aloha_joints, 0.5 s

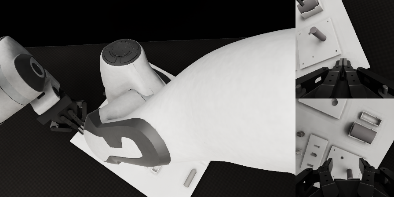R joints 28 19 5 -129 -4 148 92, 458 46 87, 1 0 -100, -98 21 -1, 54. L joints 11 30 -8 -123 -30 128 130, 481 194 30, -28 -47 -84, -58 78 -24, 1. Camera 156 5 771, 50 -1 -87, -2 -100 0
[0.198, 0.517, -0.134, -2.139, -0.521, 2.237, 2.261, 0.01, 0.480, 0.338, 0.095, -2.244, -0.063, 2.587, 1.613, 0.63]

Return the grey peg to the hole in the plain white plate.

[0.198, 0.546, -0.137, -2.127, -0.524, 2.256, 2.275, 0.00, 0.550, 0.443, 0.103, -2.117, -0.071, 2.558, 1.709, 0.64]
